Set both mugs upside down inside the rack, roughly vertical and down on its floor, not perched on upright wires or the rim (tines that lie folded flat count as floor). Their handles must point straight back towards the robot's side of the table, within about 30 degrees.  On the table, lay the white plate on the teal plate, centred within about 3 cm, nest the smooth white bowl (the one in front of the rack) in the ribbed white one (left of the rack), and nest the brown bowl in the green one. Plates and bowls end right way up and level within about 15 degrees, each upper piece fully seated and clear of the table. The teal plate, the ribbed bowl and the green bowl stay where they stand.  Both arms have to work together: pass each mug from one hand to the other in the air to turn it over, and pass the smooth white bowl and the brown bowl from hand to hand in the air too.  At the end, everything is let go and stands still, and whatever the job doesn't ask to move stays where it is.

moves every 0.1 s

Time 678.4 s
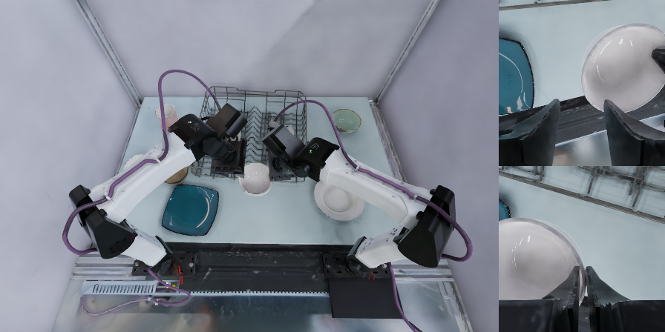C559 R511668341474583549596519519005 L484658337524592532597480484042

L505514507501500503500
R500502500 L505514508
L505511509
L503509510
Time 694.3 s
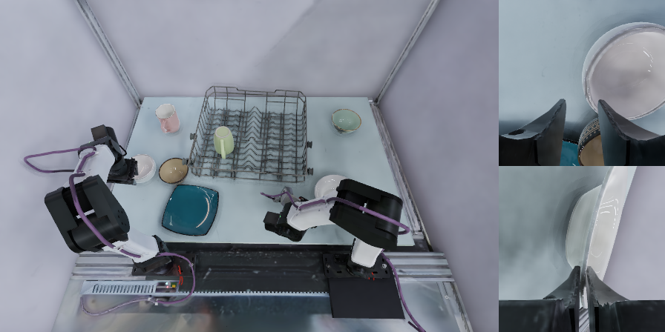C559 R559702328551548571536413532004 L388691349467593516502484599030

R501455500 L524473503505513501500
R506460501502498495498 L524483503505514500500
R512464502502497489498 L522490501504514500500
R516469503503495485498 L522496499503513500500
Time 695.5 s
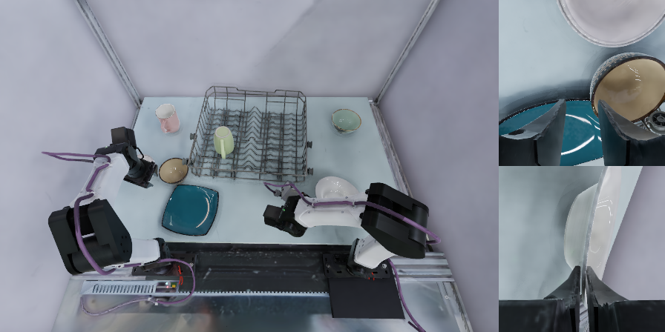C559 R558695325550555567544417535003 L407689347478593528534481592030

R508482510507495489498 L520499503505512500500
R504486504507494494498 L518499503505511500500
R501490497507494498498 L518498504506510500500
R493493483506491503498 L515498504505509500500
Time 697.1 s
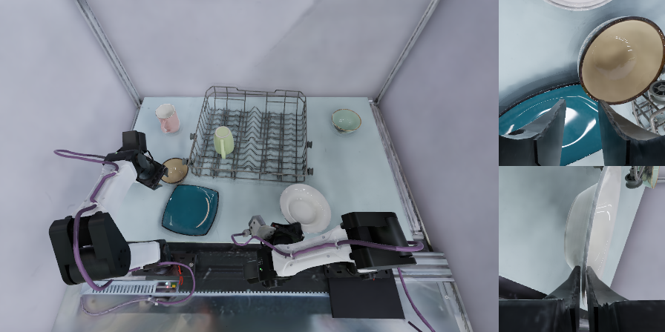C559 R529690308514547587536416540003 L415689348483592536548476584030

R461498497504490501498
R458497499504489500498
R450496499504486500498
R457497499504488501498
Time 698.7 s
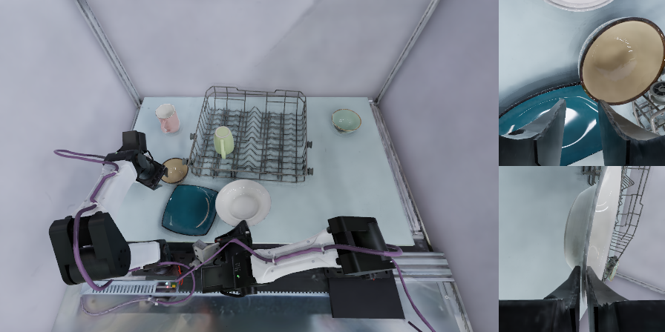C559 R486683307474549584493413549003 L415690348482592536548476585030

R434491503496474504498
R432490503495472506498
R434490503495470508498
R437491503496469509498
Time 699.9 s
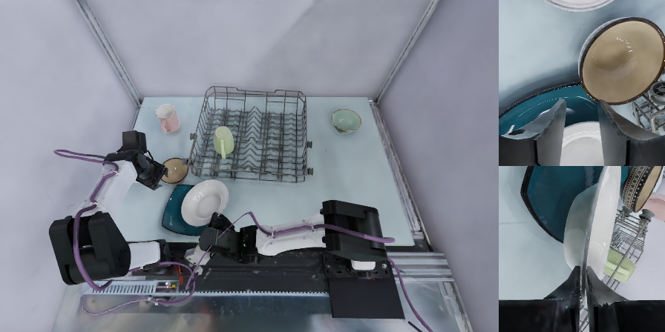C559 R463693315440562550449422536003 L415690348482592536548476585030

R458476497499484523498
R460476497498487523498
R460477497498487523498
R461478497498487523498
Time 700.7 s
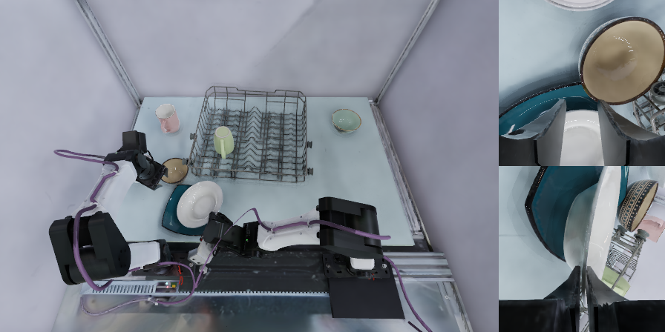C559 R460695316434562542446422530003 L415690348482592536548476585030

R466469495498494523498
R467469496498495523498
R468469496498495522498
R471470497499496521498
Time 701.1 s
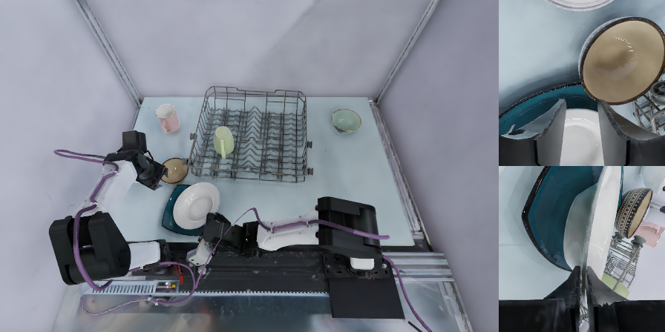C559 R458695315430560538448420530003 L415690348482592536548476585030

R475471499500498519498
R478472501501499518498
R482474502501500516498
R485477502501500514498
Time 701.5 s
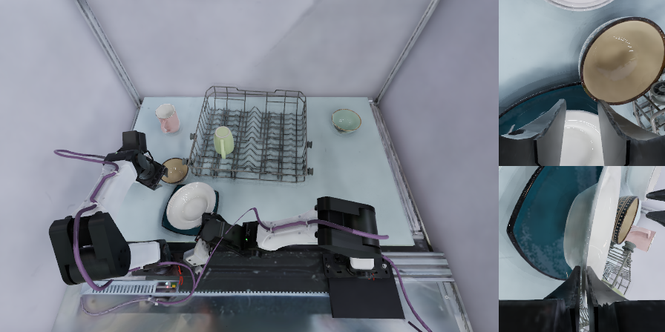C559 R455692315425555536453417530003 L415690348482592536548476585030

R488480502501501511498
R491484502501501509498
R494488501501501506498
R495491501501501505498
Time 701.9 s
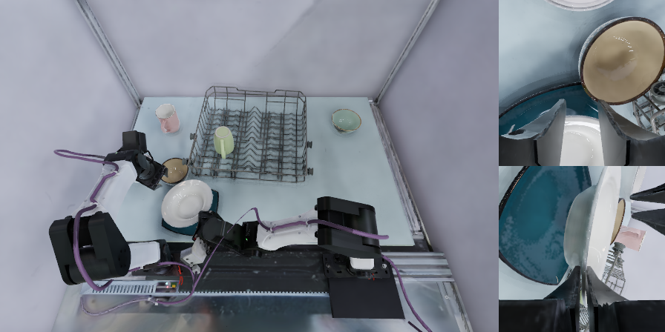C559 R452689315421550537459414529003 L415690348482592536548476585030

R497494501500501503498
R499497501
hold
hold
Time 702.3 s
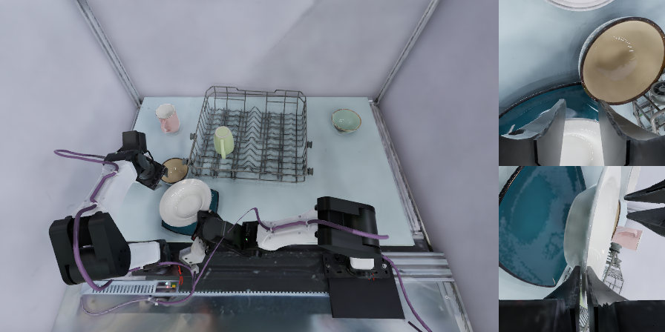C559 R452688315420548537461413529003 L415690348482592536548476585030

hold
R501504500 L500504501500500499512
R501508500 L499508502500500499512
R501515500 L498515505500500499509
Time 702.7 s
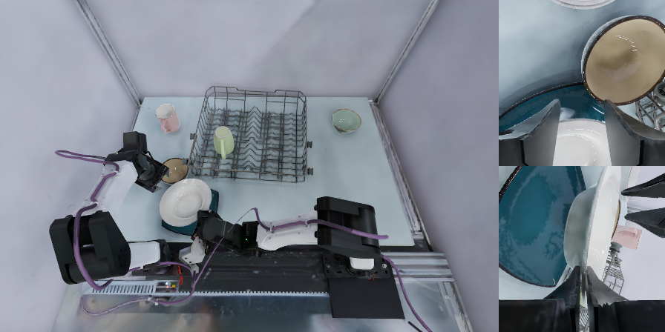C559 R452688315420548537461413530003 L415691347483592534547477585042

R501523500 L498519510
R502527499 L497519514
R501525499 L496516516504500500500
R501519500 L496512516505500500500
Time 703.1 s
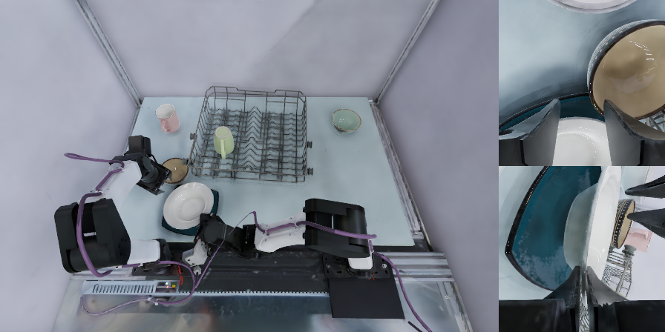C559 R452697315422550537459414530003 L415698348483593532547480586042

R499510500 L496507515505500500500
R499506500 L496505513505500500500
R499506499 L496505512504500500500
R500508499 L495506511504500500500
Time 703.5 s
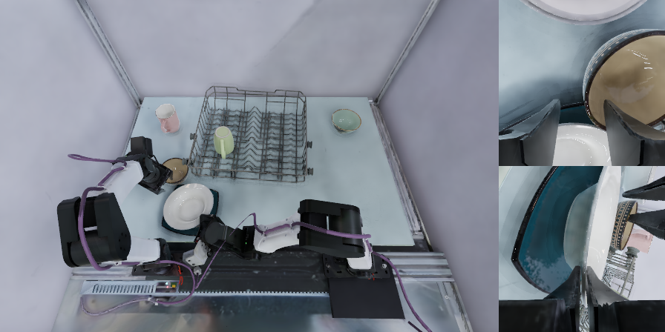C559 R452698315421548537461413530003 L414701350483593533547479585042

R501510499 L495506510503500500500
R502511499 L495505510503500500500
R502510499 L496504510504501500500
R502509499 L496502508504501500500
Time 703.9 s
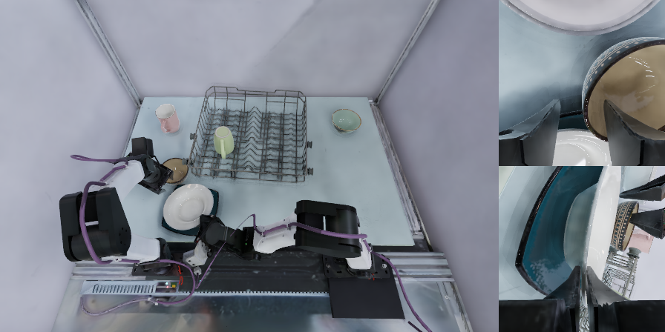C559 R451699315420547538462412530003 L414703351482593533547478585042

R503508499 L496500507503501500500
R503508498 L497498507503501500500
R503508498 L497498507503501499500
R503508498 L498497507503501499500
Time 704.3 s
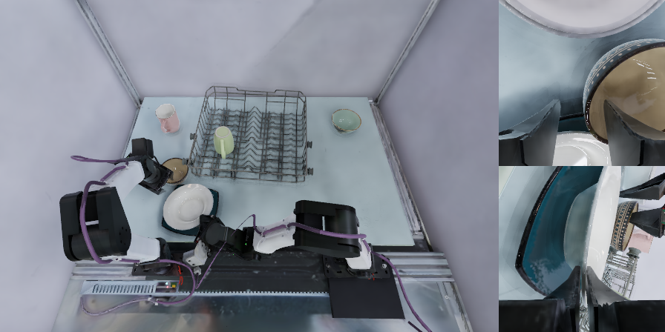C559 R451700315420547538463412530003 L413704351482593533547478585042

R503508498 L498497507503501499500
R503507499 L499498506
R503507498 L500498505
R503507499500499497498 L500498504
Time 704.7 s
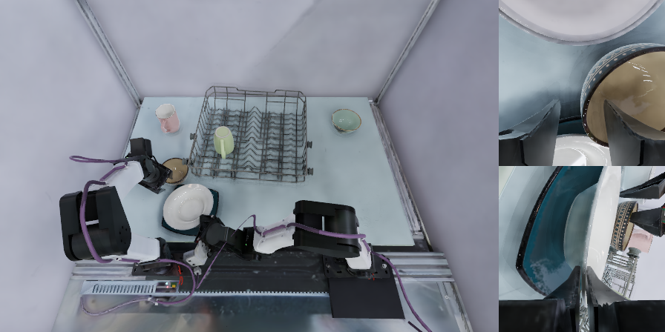C559 R451700315420546538463412529003 L413704352483592535548476585042

R503507499 L500498502
R503507499 L500498502
R503506499500499497498
R503506499 L499499501
R503506499
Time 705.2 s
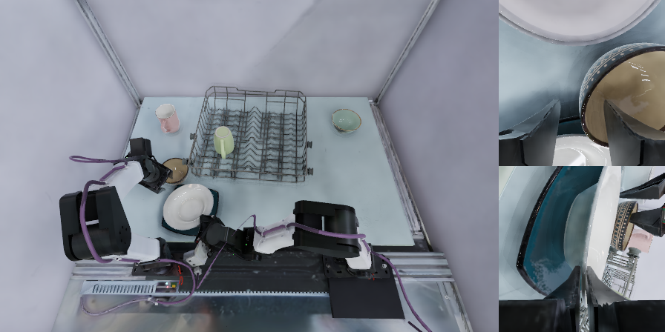C559 R451700315420546538463412529003 L413703352484592536548476584042

R503506499
R502505499
R502505499
R502505499
R502505499
R502505499
R502505499
R502504499
R502504499
R502504499
R502504499
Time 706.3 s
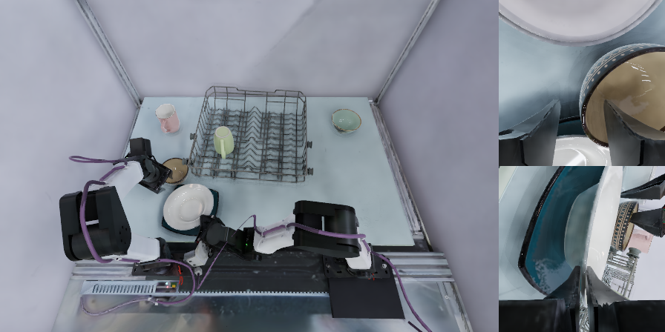C559 R452700315420546538462412529003 L413703352484592536548476584042

R502504499
R502504499
R502504499
R502504499
R502504499
R502504499500500499522 L500499501500499501460
R502504500500500499522 L500499500500499501460
R500502500500500500519 L500500500500499501472
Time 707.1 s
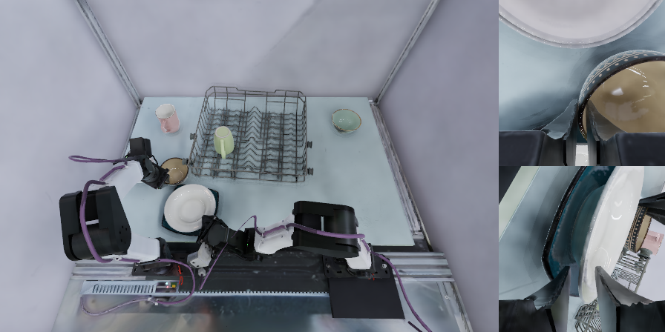C559 R454704315423552537457415529023 L413703352483592535548476585006

R492491501500500505500 L501500500500500500495
R490487501501500507500 L501499500500500500495
R490488501501500506500 L501499500500500500495
R490488501501500506500
R490488501501500506500 L500498500
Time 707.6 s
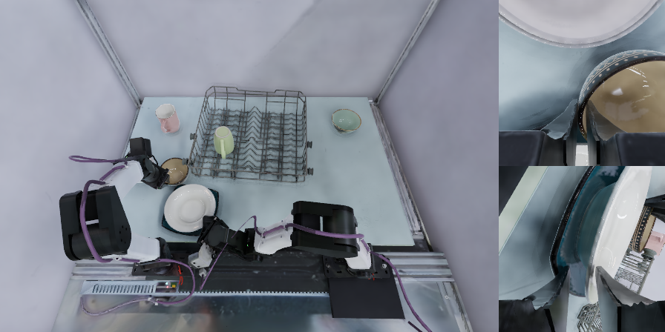C559 R455705315423553537456415529024 L413703352483592535548476585006

R490488501501501507500 L498496499499499503495
R490487501501500507500 L496494498498499505495
R491487502501501506500 L493490496496500509495
R492488502500501505500 L492487494494500511495
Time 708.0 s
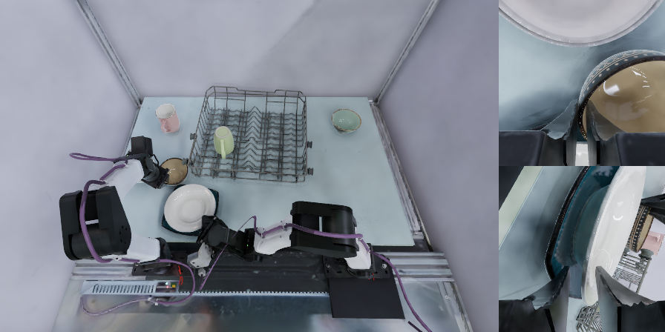C559 R453704315422550537458414529024 L412702352479592533549481585006

R498488499500501504500 L490484492494499512495
R505488497 L489483491494499512495
R519485493 L488485488496499510495
R530479490498503501500 L489485486497499507495
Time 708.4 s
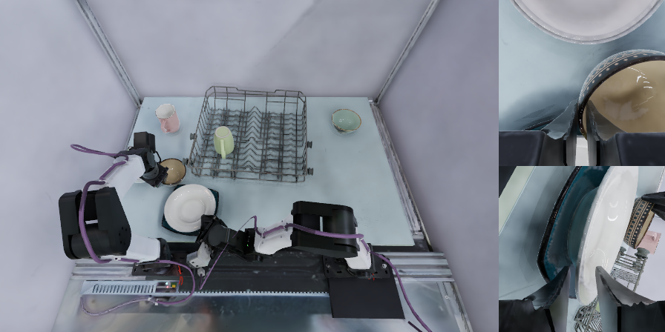C559 R455703315421549537460413529024 L410699350471592527550490586006

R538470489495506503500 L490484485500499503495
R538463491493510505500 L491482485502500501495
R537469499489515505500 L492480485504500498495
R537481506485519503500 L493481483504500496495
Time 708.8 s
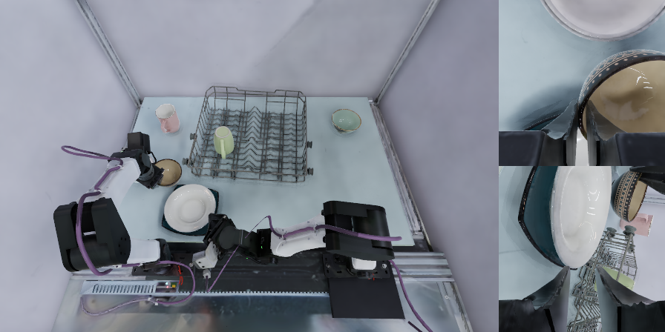C559 R462691312420545540470412537024 L407694346469591529549489587006

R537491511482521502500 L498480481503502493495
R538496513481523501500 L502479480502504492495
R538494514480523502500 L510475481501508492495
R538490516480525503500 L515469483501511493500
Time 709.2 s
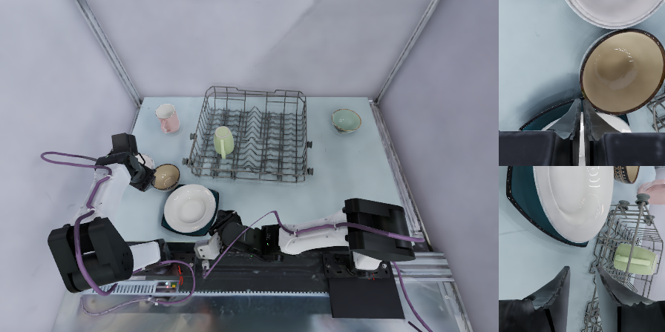C559 R470688314427550546481420556024 L407687343474591533549483585000

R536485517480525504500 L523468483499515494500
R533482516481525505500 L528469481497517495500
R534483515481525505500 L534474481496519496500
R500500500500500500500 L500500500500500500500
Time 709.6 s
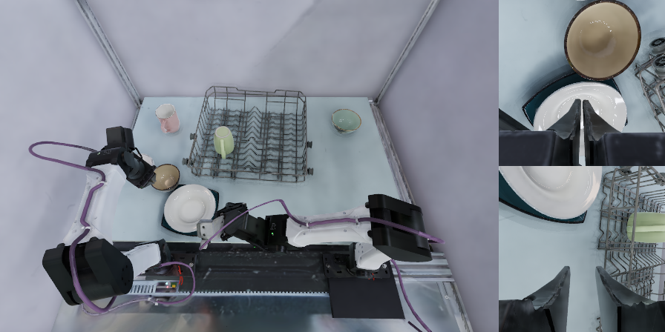C559 R476683319433553552499430571024 L413677341481590538560479578000

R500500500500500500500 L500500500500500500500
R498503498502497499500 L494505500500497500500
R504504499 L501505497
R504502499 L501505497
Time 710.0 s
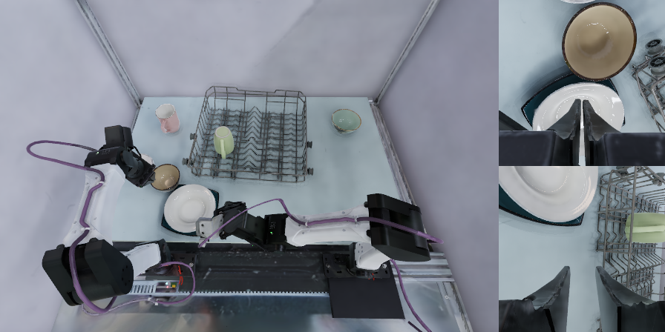C559 R474682319432552552500429571024 L412676342481590539558478578000

R504503499 L501505497
R504502499 L501505497498500500540
R504502499 L501506497498500500540
R504502498 L498514496498498499534
R504502498 L496522496498496498500
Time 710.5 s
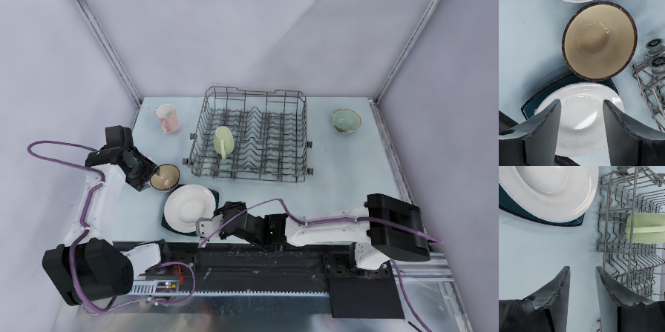C559 R474682319432552552500429571024 L412677341481590539558479578041

R504502499 L492535496498494496500
R504502500 L489541499499492495500
R503500500 L490536503500493495500
R502499499 L493534508501494495500
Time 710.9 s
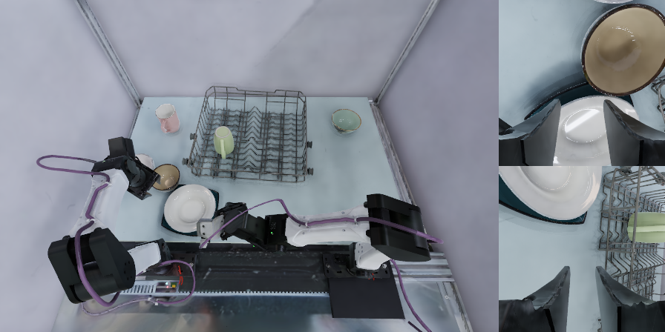C559 R475683319432553552499429571024 L409689339481592534552481583041

R502498499 L494530512503496496500
L494529511503496496500
L495525509502497497500
L496520509502498497500
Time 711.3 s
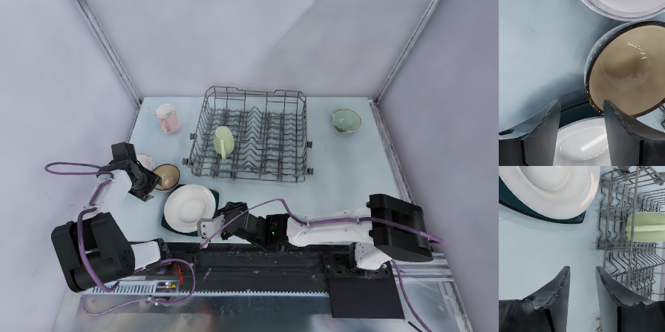C559 R475683319432553552499429571024 L407697341482592533550479584041

L497516509502499498500
L497515507502499498500
L498515505
L499514504
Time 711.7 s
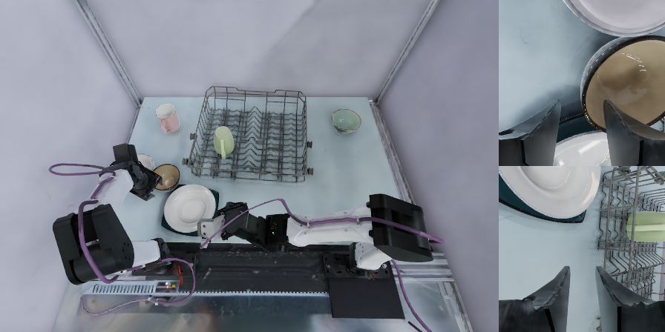C559 R475683319432553552499429571024 L406700344481592535549478584041

L499512502
L500511502
L499512501
L500511500
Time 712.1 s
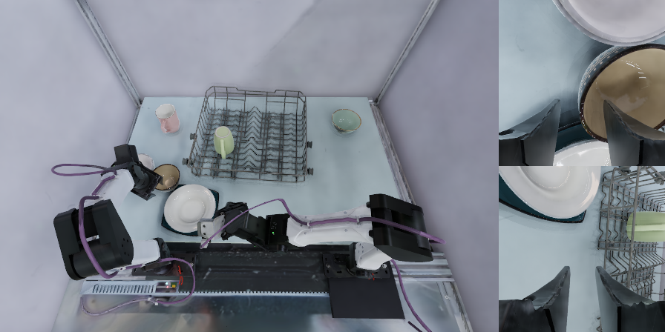C559 R475683319432553552499429571024 L406702345481591536549477584041

L500510499
L501507498
L501506498
L501506497499499497500
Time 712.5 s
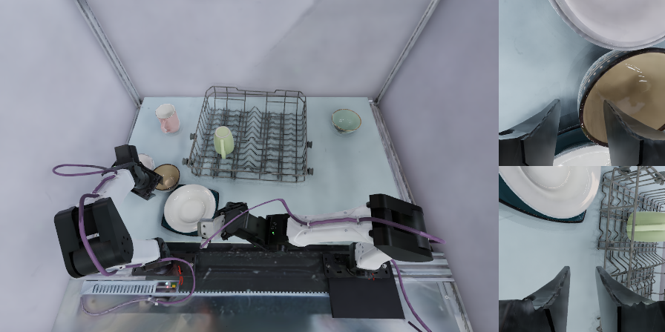C559 R475683319432553552499429571024 L406703345481591536549477584041

L501506497498499497500
L501506496
L502504497
L502502498
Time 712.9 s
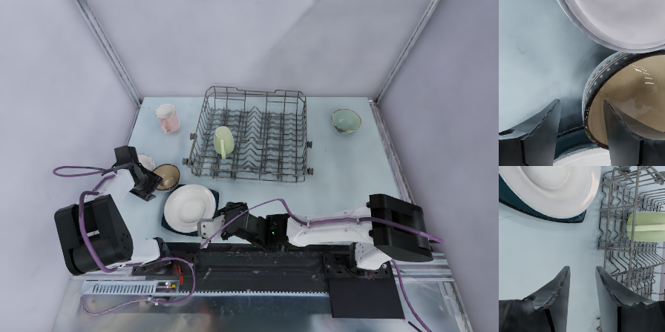C559 R475683319432553552499429571024 L406704345483592534548477585041

hold
hold
hold
R501498502499502500518 L500499500500500500460
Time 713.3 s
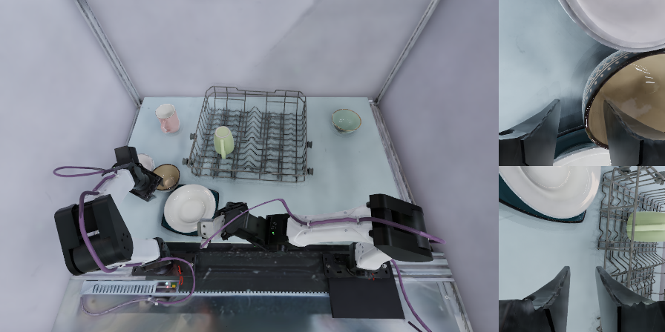C559 R475683319432553552499429571026 L406704345483592534548477585034

R503495503497504501518 L500500500500500500460
R508489505494508502513 L500500500500500500473
R511481507490512504500 L500500500500500500495
R515470512486518508500 L500500500500500500495
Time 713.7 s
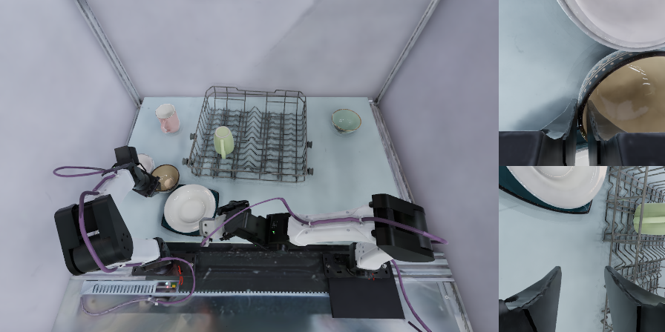C559 R478683319436557552500433574041 L406704345483592535548477585006

R517461516484522510500 L500500500500500500495
R521462516482524511500 L499496498
R524467514481525509500 L498492497
R526474512480525508500 L499478494500501500495
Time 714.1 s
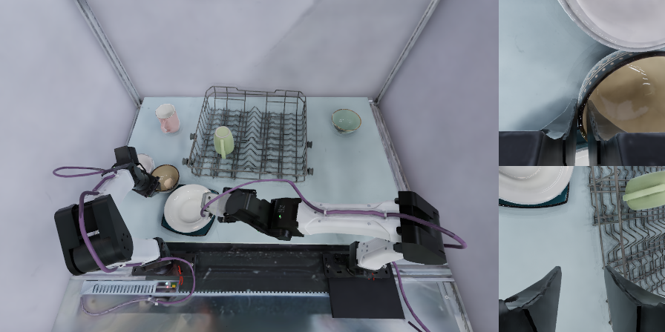C559 R483672324442559556522445581041 L406704344484592534547477585006

R527476511479525507500 L500464491500502501495
R525480509480523506500 L504450491501505501495
R522482506482520506500 L507440494503507501495
R519484504483517506500 L508437497505508501495
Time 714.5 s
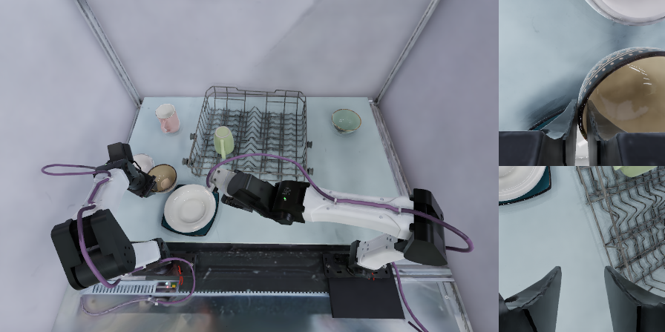C559 R489667328451566558542460581041 L406694340484593532548479585006

R514489500488512505500 L508452499504508501495
R513488501488512506500 L516457497503510500495
R512486501488513506500 L523458496502513500495
R512482504487514507500 L529452497504515500495
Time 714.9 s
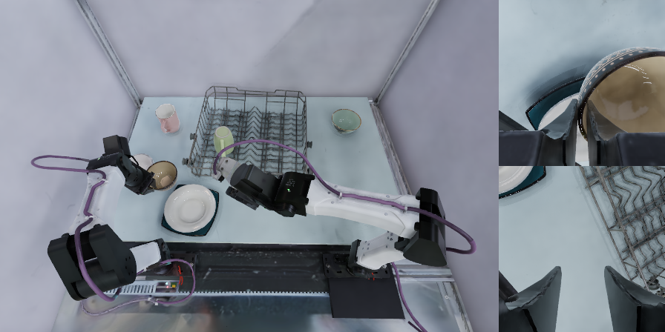C559 R493665328457571556552469580041 L410685338487594532554480582006

R513481506487516508500 L534450500507518500495
R514485505487516507500 L538454500507519500495
R513490502487514506500 L537464499505518500495
R512490501487513506500 L540473500505519499495
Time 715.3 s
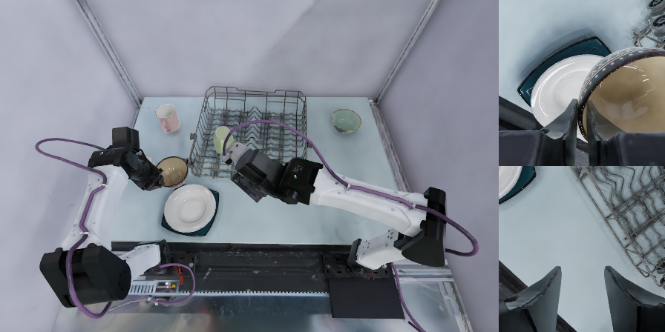C559 R497661331461574554564480574041 L421676337493593536568478570006

R512490502487514506500 L542477501505519499495
R510491502489512506500 L537479503506516499495
R510492502488513506500 L540480506507517499495
R511494502487513505500 L541481509508516499495
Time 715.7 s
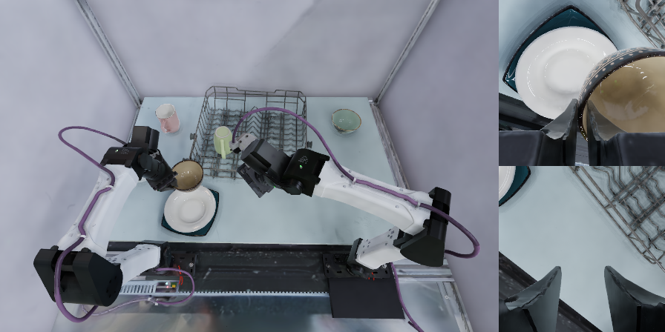C559 R501660332464578551573489568041 L433675336500594535580479556006

R509493502489512505500 L536482511508514499495
R509493503488513505500 L539483513508515498495
R509497502487513505500 L541484516507516498495
R508498502488512504500 L537484517508514498495
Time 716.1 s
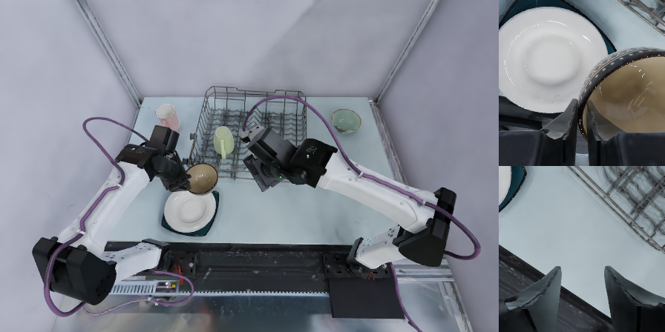C559 R505657334466581548580498560041 L445675335506594534589479541006

R508499502487513504500 L542482518508516498495
R508500502487513504500 L543480518509516497495
R507500502488512504500 L540479518508514497495
R508500502488513504500 L544479516508516497495
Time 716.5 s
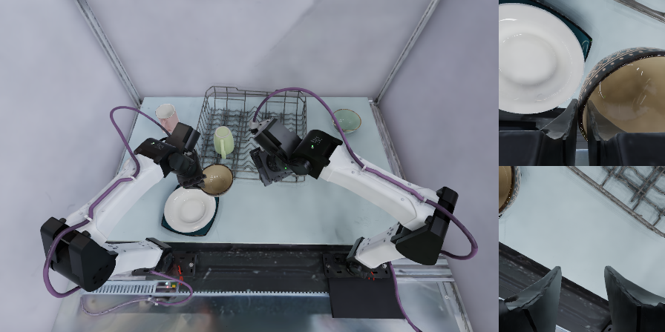C559 R508657335469584545586506550041 L456675336511594532594480526006

R508499502487513505500 L546479515507517497495
R507499502488512504500 L542479514507516497495
R508499503487512504500 L546480513507517497495
R507500501487512504500 L545481511506517497495
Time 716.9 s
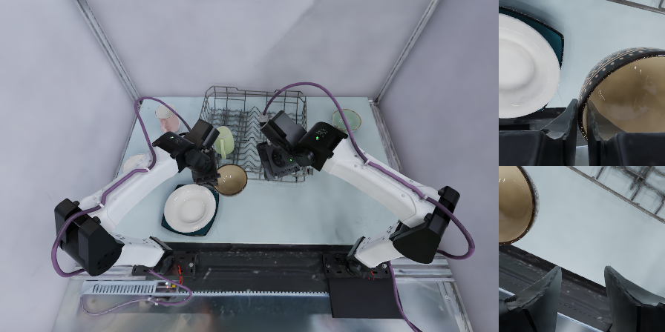C559 R511656336470587540591513539041 L467674337515594530597480511006

R506500501488512504500 L545480510506517496495
R504501500490509503500 L534482509506513496495
R502500500491508503500 L529483508505512496495
R501500500492507503500 L527482507505511496495
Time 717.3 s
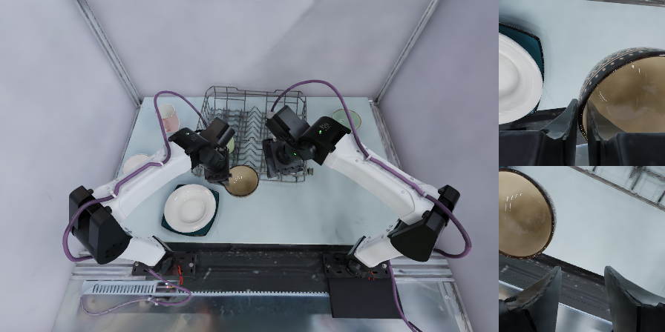C559 R513657336471589536593518531041 L475673338518594528598481500006

R502499501493507503500 L529482508505511496495
R502499501493506502500 L528484505504510496495
R501499501494506502500 L524484504504509496495
R500499501495505502500 L520484504504508495495
